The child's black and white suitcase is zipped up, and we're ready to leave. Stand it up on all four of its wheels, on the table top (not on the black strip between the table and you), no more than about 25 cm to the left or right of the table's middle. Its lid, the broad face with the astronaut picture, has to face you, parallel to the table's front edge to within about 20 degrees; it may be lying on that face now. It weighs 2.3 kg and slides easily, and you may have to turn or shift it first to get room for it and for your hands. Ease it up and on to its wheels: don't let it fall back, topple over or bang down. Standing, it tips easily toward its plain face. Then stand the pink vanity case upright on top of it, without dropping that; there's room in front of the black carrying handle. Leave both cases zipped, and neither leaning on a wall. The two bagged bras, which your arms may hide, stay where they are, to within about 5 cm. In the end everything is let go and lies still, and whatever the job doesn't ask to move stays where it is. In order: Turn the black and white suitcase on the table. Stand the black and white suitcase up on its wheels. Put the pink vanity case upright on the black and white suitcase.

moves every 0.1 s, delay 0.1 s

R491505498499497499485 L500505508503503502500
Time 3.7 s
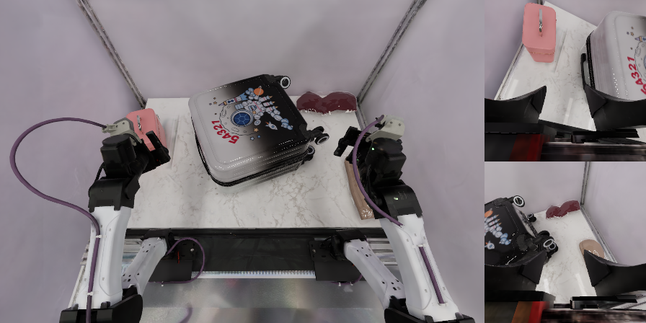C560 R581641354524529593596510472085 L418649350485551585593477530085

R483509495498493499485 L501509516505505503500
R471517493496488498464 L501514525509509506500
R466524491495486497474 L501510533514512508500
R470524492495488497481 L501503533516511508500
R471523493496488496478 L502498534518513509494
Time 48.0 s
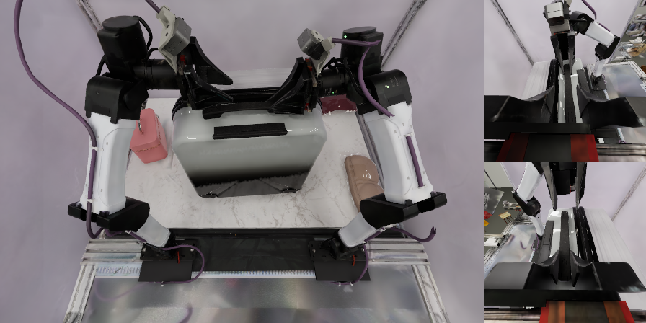C560 R509593348401511494494502600022 L488580347600504505505507400044

R500508513501506497490 L464525479489463509490
R500508513501506497490 L473529498489468509493
R500507512501506497490 L476538509485466509490
R500507512501506497490 L477546518482464510490
R500507512501506497490 L473561520479460511479
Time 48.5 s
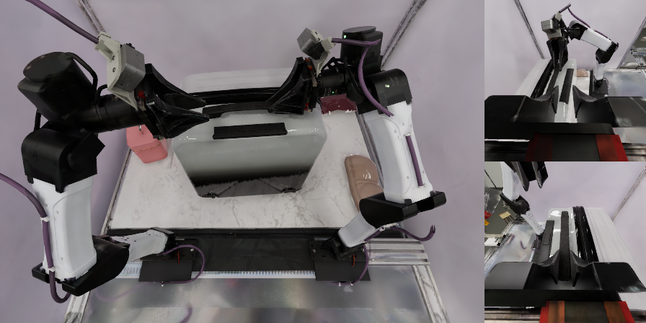C560 R509593348401511494494502600022 L478574327595500530530510405023

R500507512501506497490 L467571521480457511486
R500507512501506497490 L470566523482463511481
R500507512501506497490 L470567523486464511491
R500507512501506497490 L473568527488464511500
R500507512501506497490 L480568532487468512500
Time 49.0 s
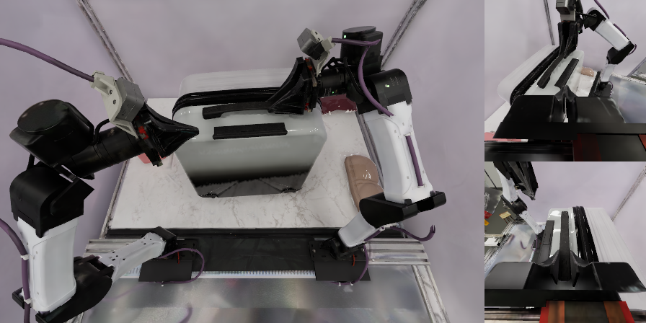C560 R509593348401511494494502600022 L472585323585503552552500415000

R500507512501506497490 L481561534488470513500
R500507512501506497490 L480558537492468512500
R500507512501506497490 L480568534492466513500
R500507512501506497490 L482564529493471513500
R500507512501506497490 L479551530495472513500
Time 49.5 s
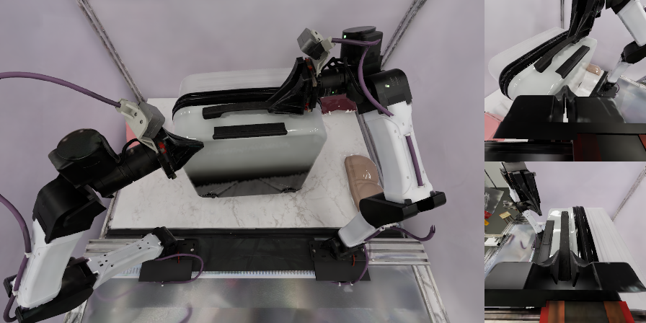C560 R509593348401511494494502600022 L472600324577510563564494423000

R500507512501506497490 L477544535497472512500
R500507512501506497490 L479549533497474513500
R500507512501506497490 L482550532496479514500
R500507512501506497490 L483546533496482514500
R500507512501506497490 L483541534497484513500
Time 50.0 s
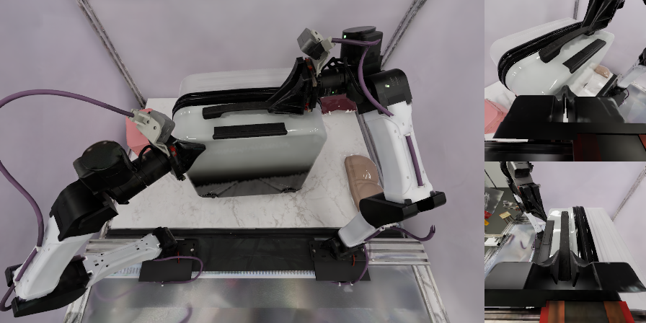C560 R509593348401511494494502600022 L471604329568510572573492432000

R500507512501506497490 L483541537497485513500
R500506506500506498490 L481541541497483515500
R499505500499506498490 L480541543497483516500
R499504492498506499490 L479541546498482517500
R499502485497505499490 L477540551498481517500
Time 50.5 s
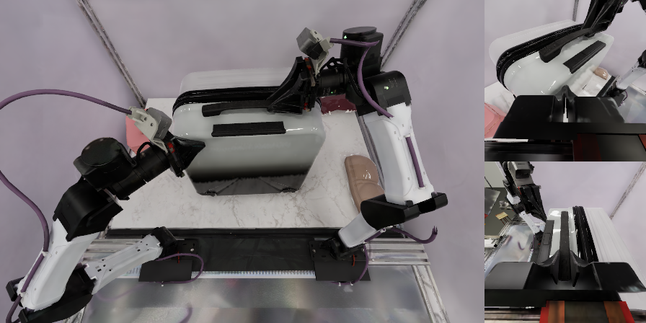C560 R509593349401511497497501600022 L470604331570508571571490431000

R497501478496507499490 L475539558499481517500
R496500471494508499490 L474538564500481518500
R496500471494505499490 L476538559499481517500
R500500500500500500490 L500500500500500500500
R500500500500500500490 L500500500500500500500
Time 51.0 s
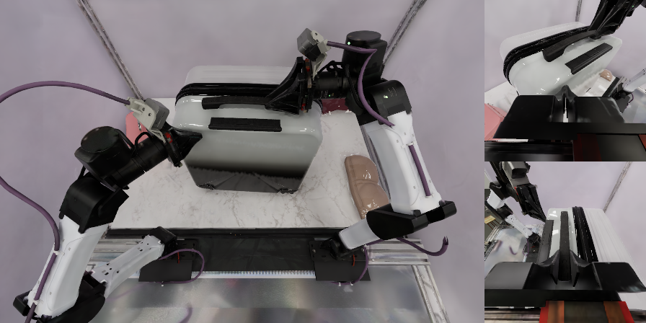C560 R508593351401510510510498599022 L468604338569507572572492431000

R502499502
R502499501 L492511512498493504500
R502499498 L489521516496490507500
R502499498 L489528518494489508500
R502499498 L489529518493489509500
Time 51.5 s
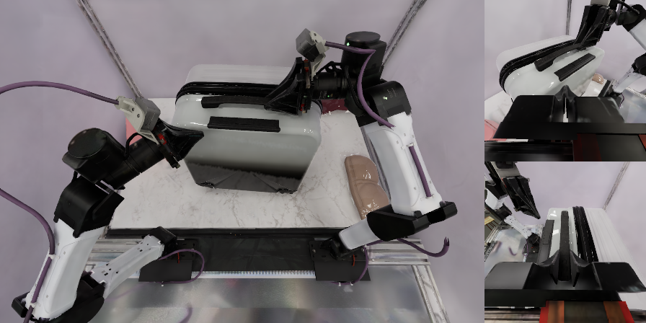C560 R508593351401511510509499600022 L470597333575497566565491425000

R502499498 L489529519493489509500
R502499498 L489529518493489509500
R502499498 L489528517494490508500
R502499498 L490523513495491507500
R501499498 L492517510497493505500
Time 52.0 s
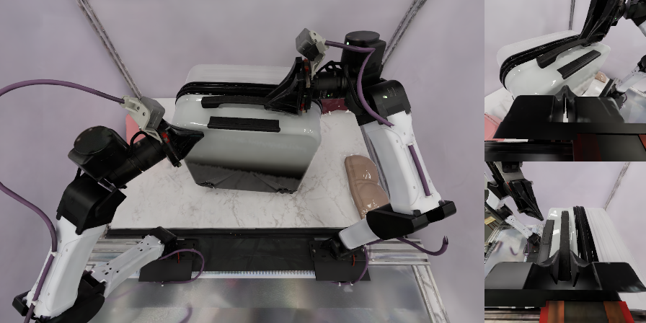C560 R508593351401511509509500600022 L469601336573503569569491428000

R500499498 L495509505498496503500
R500498498 L498503503
R500498498
R500498498
R500499498 L501498500
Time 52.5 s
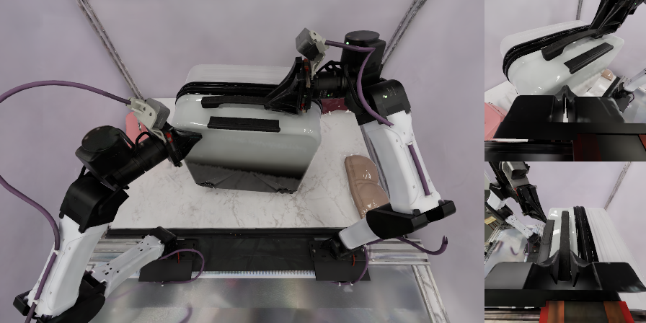C560 R508593351401511508508500600022 L467605338569508572573492432000

R501499498 L501498499
R501497498 L496505499500498501500
R501496498 L491512499500496503500
R500494498 L484525500499493506500
R500494498 L480530499498491507500
R500493498 L482525500498492506500
R501492498 L485522502498493506500
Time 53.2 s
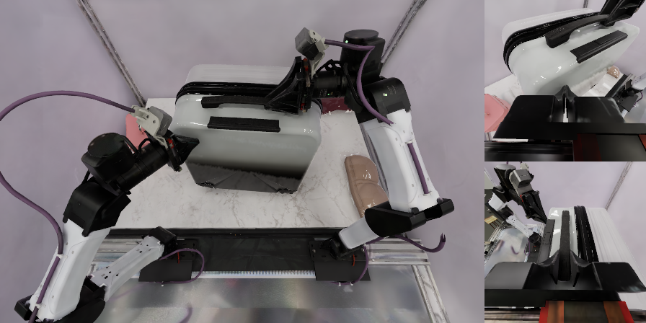C560 R508593351401512507507500600022 L464612338564513576577494436000

R501492498 L487520504499493506500
R501491498 L488520504499494506500
R501491498 L489518503499495505500
R501490498 L492512503500496504500
R501490498 L492511504500496504500
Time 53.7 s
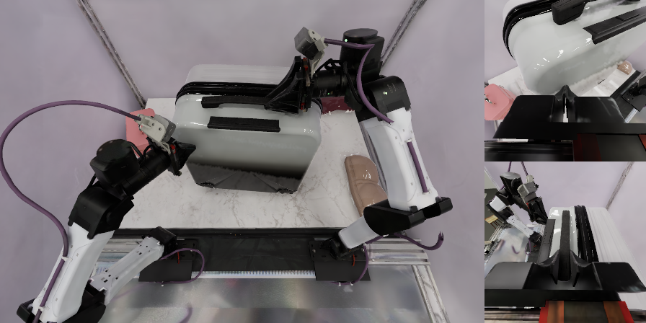C560 R508594351401512506507501600022 L460620339558519579581498441000

R500489498 L493510505500495503500
R501489498502501502490 L493511506499495503500
R501488498503501502490 L493511507499495503500
R501488498503501502490 L493511508500495504500
R501488497503501502490 L493511508500494504500
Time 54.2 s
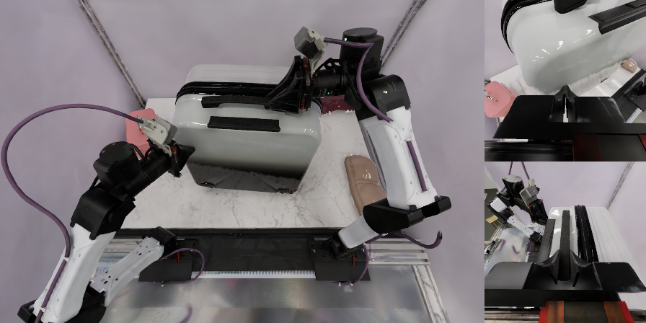C560 R508594351401512506506501600022 L459622339556520580582499443000

R501487497503501502490 L493509508500495503500
R501487497503501502490 L494506507500495502500
R501488497503501502490 L495504507500495502500
R501488497503501502490 L495504507500496502500
R502488497503502502490 L495504507500496502500
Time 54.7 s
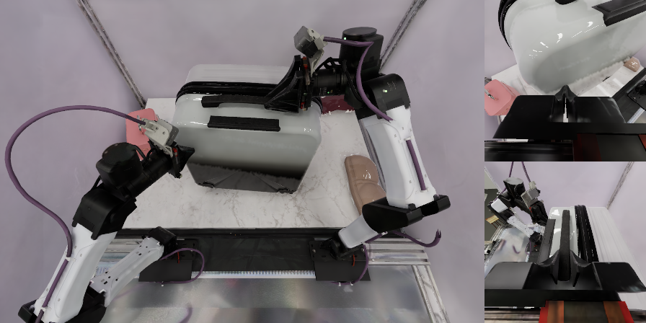C560 R508594352401513506506502600022 L458624339555521581582500443000

R502488497503502502490 L495504507500496502500
R501488497503501502490 L495504507500496502500
R501489497503501502490 L495503507500496502500
R501489497503501502490 L496503506500496501500
R501489497504501502490 L496502506500497501500
R501489497504500502490 L497501505500497501500
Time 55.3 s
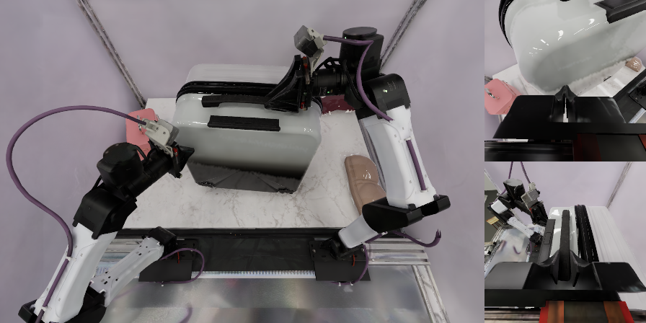C560 R508593352401513507507503600022 L458625340554522581583501445000

R501489497505500502490 L498500504
R501489496505499502490 L499499503
R501490496505499502490 L500499502
R501490496506499502490 L500498501
R501490496506499502490 L500498501
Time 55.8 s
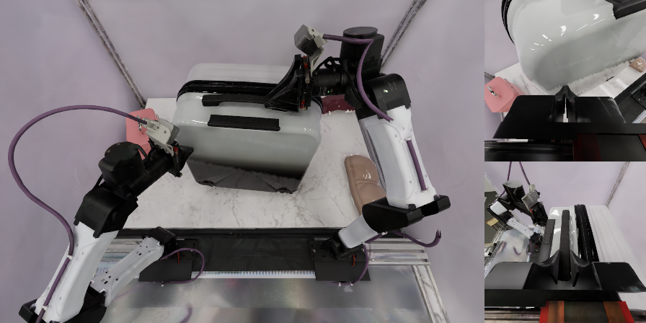C560 R508593352401513508509504600022 L457625341552523582584501446000

R501490496506499502490 L501498501
R501490496506499502490 L501498501
R500493495505501502490 L500498503
R500494494505503502490 L500498506501502499500
R500497493505505502490 L499498508501503499500
R499500492505507502490 L501497509502505499500
R498500491505508501490 L504495509502508498500
R496501491504509501490 L507493509503510498500
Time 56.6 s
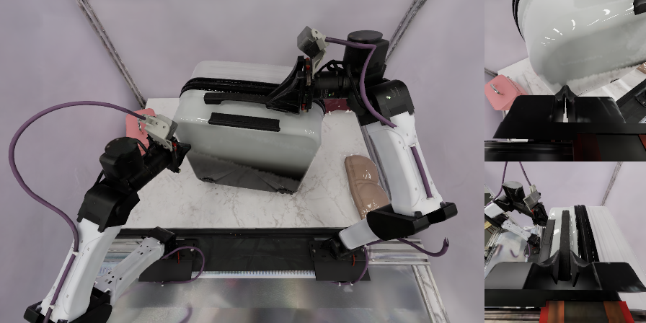C560 R509593351402512516517503599022 L454627345549525584586501449000

R493501492503511500490 L509492512503512497500
R491501493503513501490 L511491514504514497500
R489501493504515500490 L513490517504515497500
R488501495504516501490 L514489519504516497500
R487501497504517501490 L517487521505517497500
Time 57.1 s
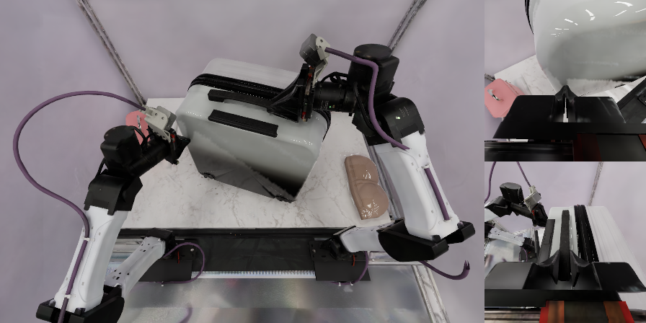C560 R510593348407513533534503594022 L453628352553525581584500445000

R486501499504517501490 L518485521505517496500
R484501502503518501490 L520482521506517496500
R483501503503517501490 L522480519507517496500
R483501505503518501490 L524478517507518496500
R484501505504518501490 L527477516507519495500
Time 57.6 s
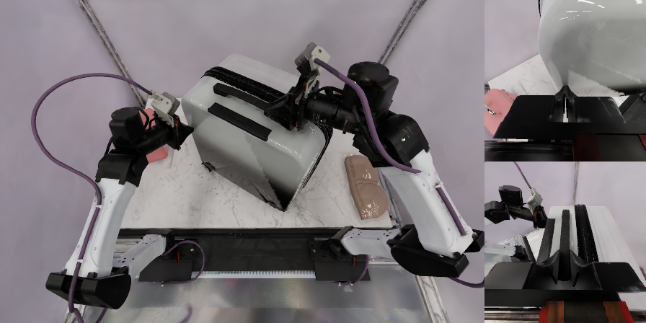C560 R508593346418514555555501583022 L454630364558527576580498440000

R484502506504519501490 L529476514507520495500
R484502507504519501490 L532475514508520494500
R484502509504519501490 L533474514508520494500
R483502510504519501490 L534476514508519495500
R482502512503520501490 L535474514508519495500
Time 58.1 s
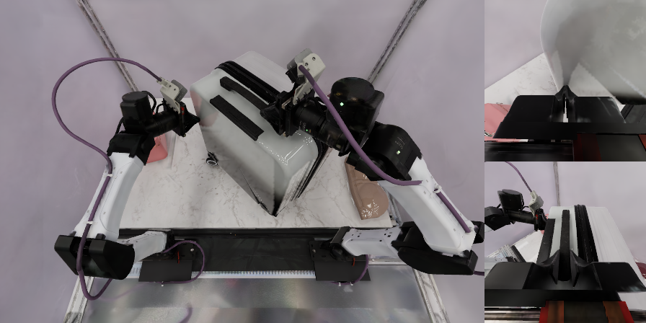C560 R507593346433514572573500568022 L458633376565528570574496433000

R481502514503521501490 L537473514508519495500
R479502516503522500490 L539472514508520495500
R478502518503522500490 L541471512508520494500
R478502518503523500490 L544470510508521494500
R479502519504523500490 L546470507508521494500
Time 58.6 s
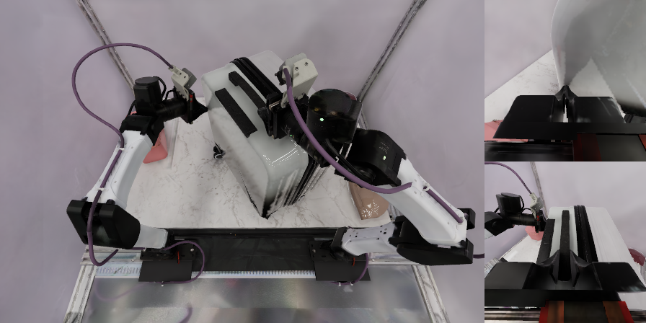C560 R506593347451514586587500550022 L463634388571528565569495428000

R480502519504523500490 L549470504507522493500
R482502518504524500490 L552470501507523493500
R483502518504525500490 L555470499506524493500
R484502517504524500490 L556470495505524493500
R487502513503519499490 L551470486505523492500
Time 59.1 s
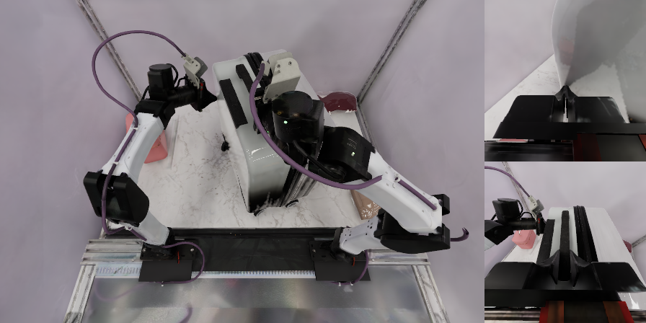C560 R503593351472513595596500528022 L471634401574527561564497424000

R489502511503517499490 L549471481504522492500
R491502509503516499490 L547471477503522492500
R492502509503516499490 L549471477502522493500
R493502509503515499490 L548471476502522493500
R493502507503512499490 L543472471502521493500
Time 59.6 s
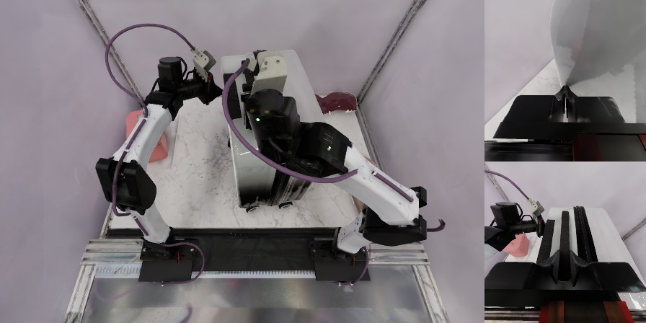C560 R501593354486512598599500514022 L476634408577526559561499421000

R493502505503511498490 L540473469501521493500
R494502505503511498490 L540473468501521493500
R494502506503512498490 L542473470501521493500
R494502506503512498490 L543473470501521493500
R495502505503512498490 L542473469500521493500
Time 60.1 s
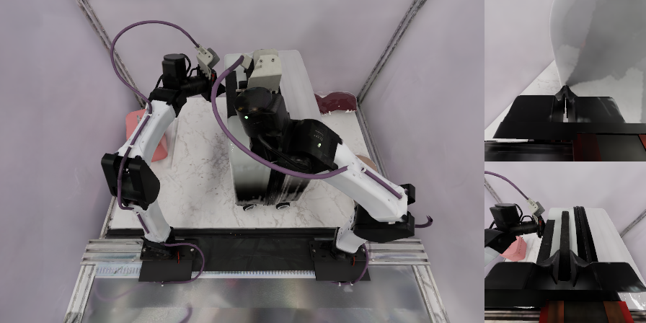C560 R500593356493512599600500507022 L479633410578525558560500420000

R496502504503511498490 L540474467500521493500
R496502503503509498490 L538474465500520493500
R497502502503508498490 L536474463500520493500
R496502501503508498490 L536474463500520493500
R496502501503507498490 L536474463500520493500
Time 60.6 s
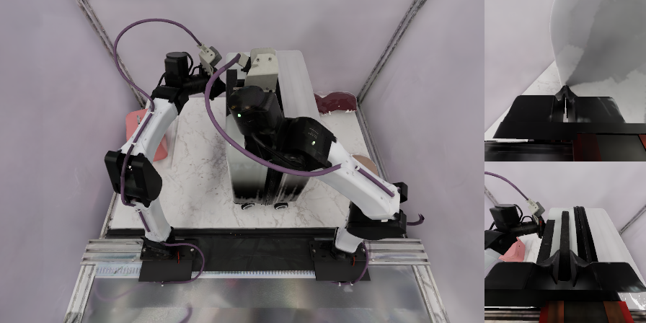C560 R500593356495512599600500505022 L480633412578525557559500419000

R497502501503507498490 L536474463500520493500
R498502502502506498490 L534475464500519493500
R499502502502504498490 L529478467500518493500
R498502502 L522483471499516494500
R497503501 L516485474499514494500
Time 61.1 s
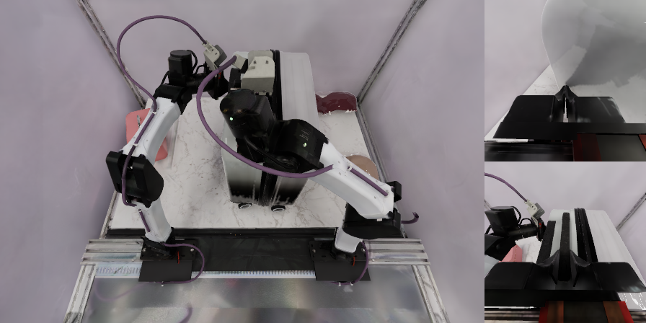C560 R500593357503509600600500497023 L485631409581524553555500416000

R497503501 L515486475499513495500
R497503501 L515486475499513495500
R497503500 L514486476499513495500
R498503500 L514486476499513495500
R498503500 L514486476499513495500
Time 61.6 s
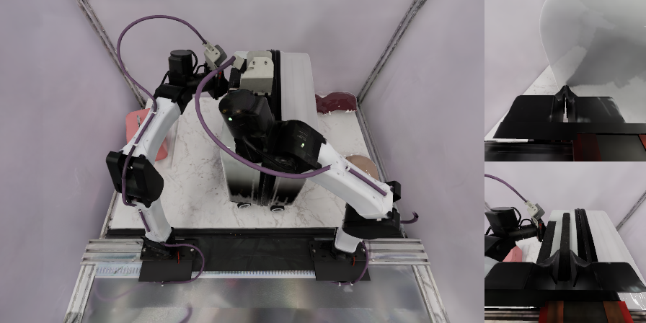C560 R500593357504508600600500496023 L486630409582524553555499416000

R498503500 L514487476499513495500
R498501500499498498527 L503486474499510495500
R498500500499498498527 L492485472500507495500
R500493496501497498525 L478482467500503495500
R507502494500499490500 L464479465500498496500
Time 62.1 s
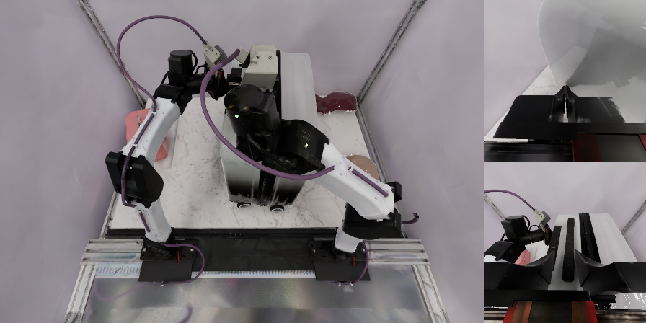C560 R497586356498504600599512501047 L486630407582523552553498415000

R510513494499500482500 L454476471501493497500
R520520496498497478500 L453472473502486498514
R527525497498493477500 L454475474501480498506
R528530500496492476500 L463483476499480499505
R534530502495491478500 L469479477499480498500
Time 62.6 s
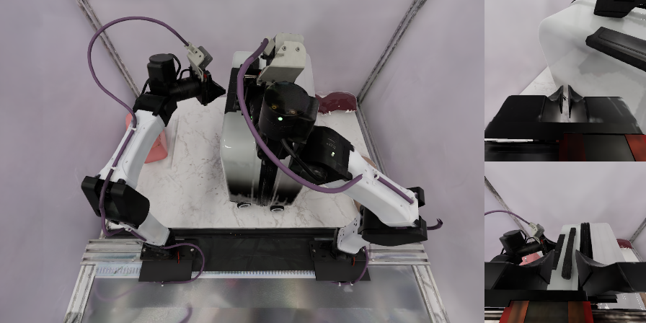C560 R502576350489495599598517512048 L477620394579519558559500419006

R538535508493491478500 L475477478498481498505
R538547511491490475500 L479479475497481498506
R522554511489493473500 L480489482495485499506
R520560510487491472500 L479486482496484499510
R518566512486489471500 L478483482497483499509
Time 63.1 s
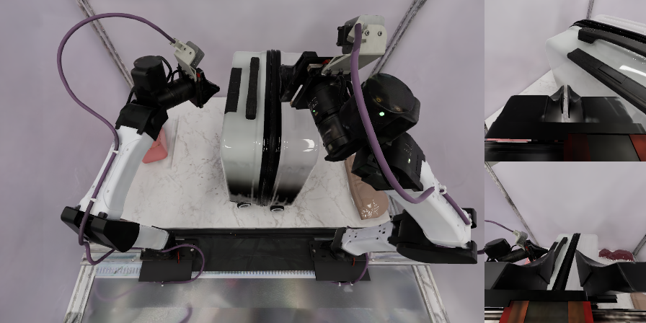C560 R521566348478485596595521525048 L475608383570514569570501429008

R510573516484492470500 L480486487497485499506
R502572514483495472500 L481487490499489499500
R504569510482492475500 L479481488500487498500
R500573515481495475500 L480488493499489499500
R500575517480498475500 L481491495499490499500
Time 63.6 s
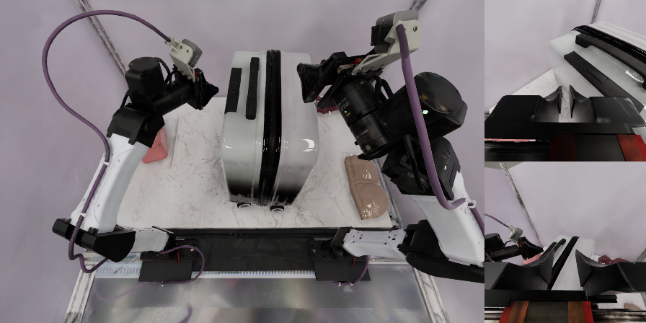C560 R530565349466481592592512536048 L474603377563515576577499437015

R495572513479500477500 L482494498500493499500
R491573515479501478500 L482498501499493500500
R492574517478503478500 L484499501499494500500
R494573518479504478500 L484499501499495500500
R495570517480504479500 L487496500500496499500
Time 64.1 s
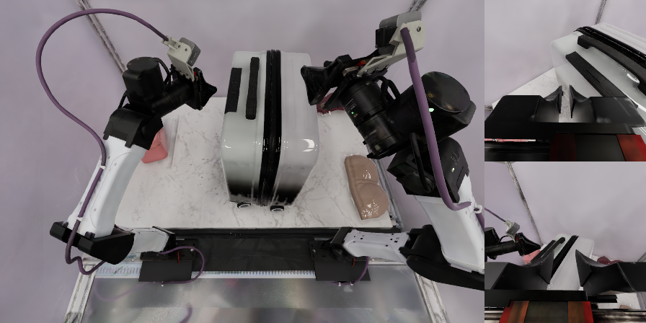C560 R529568349463484591592509539048 L473602376560516578580498440015

R513562513482498481500 L491484490502491499509
R532549507485491484500 L497473481503487498509
R543533498488486488500 L502468476504485498507
R542521484490479492500 L510467474504483498511
R532519475491472493500 L512473479502479499511
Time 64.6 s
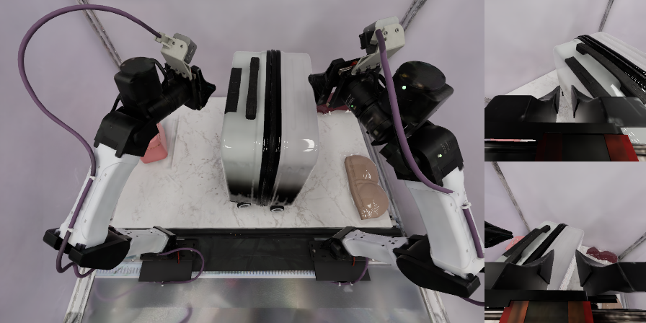C560 R540579359464497593593501536048 L473593370553511584584499447025

R524520476490470493500 L514481486500477500508
R519521477489467494500 L518493494499474500509
R515520477489464496500 L520505501499471502508
R509520478488467498500 L519512505498473503506
R504520479488472500500 L521510505499475503506
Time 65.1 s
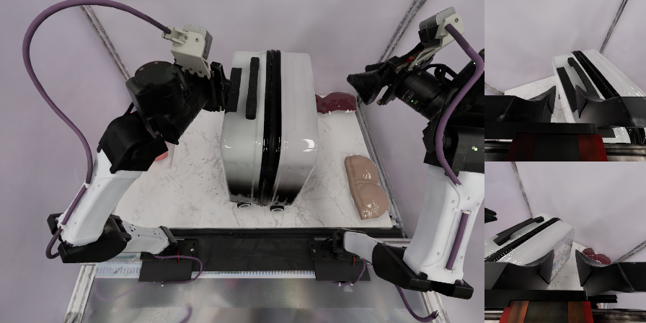C560 R560579359446501584584495553048 L483583360537506593593498463042

R495518477489475501500 L517505506501476501506
R494513476490480502500 L516502504502479500505
R497511478491486503500 L517503502501482500500
R495512481490490504500 L513503504501486500500
R493514484489493505500 L512503504501489500500
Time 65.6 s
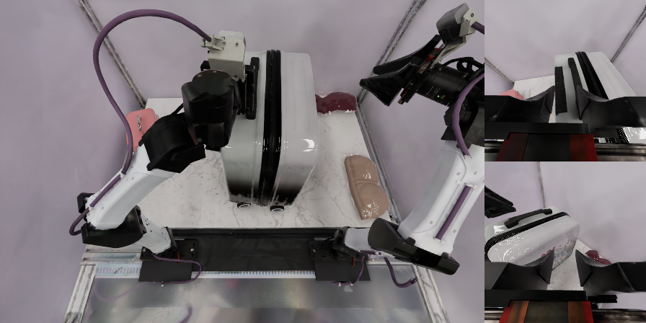C560 R565581358429505570570492571048 L491583360514505599599499486048

R492512485489495505500 L511506503500492502500
R493511486489497504500 L514505502500493501500
R494511487489499505500 L516506502500494501500
R495512488489499505500 L517509502500495502500
R495513489489500505500 L518511502499495503500
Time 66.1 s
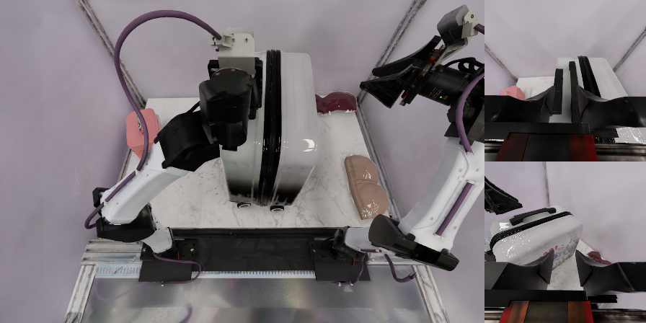C560 R564581357426506567567492574048 L493582360506503600600497494048

R496512490489500505500 L517509502500496503500
R496510491491500504500 L514508502500497503500
R496508492493500503500 L510511502499499504500
R497505494495500502500 L509509502499499503500
R497502495497500502500 L510510502499500504500
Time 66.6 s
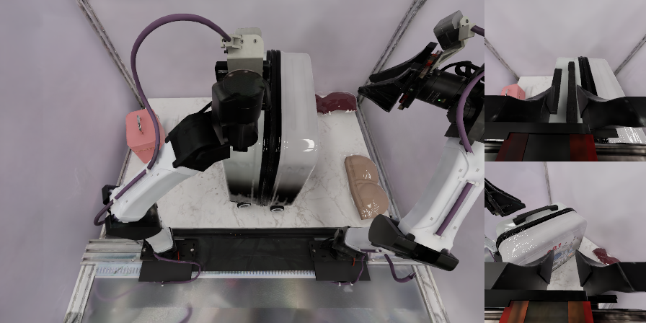C560 R563584355426508567567500574048 L495582360502502600600497498048

R498501497 L510510502499500504500
L510509501499501504500
L508508501499501503500
R501501503 L505505501
R502502504 L502503501
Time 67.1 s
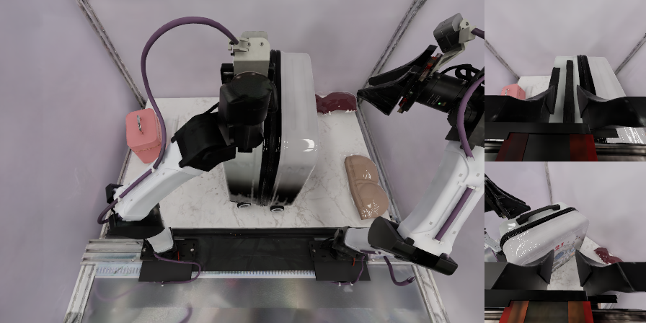C560 R562584353426509566567500574048 L497584360502503600600499498048

R502502504 L501502500
R502501504 L501502500
R502501504 L501502500
R501499503 L501502500
R501500503
